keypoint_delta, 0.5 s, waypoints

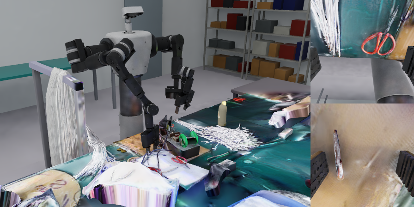R -18 881 1579, 9 99 -6, -50 -1 -87, 68. L 176 757 1942, -20 96 20, -70 1 -72, 80. Camera 894, 0 34 94, 100 0 0

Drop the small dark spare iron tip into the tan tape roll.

R500500500466500441534500559 L500500500497500497503500504
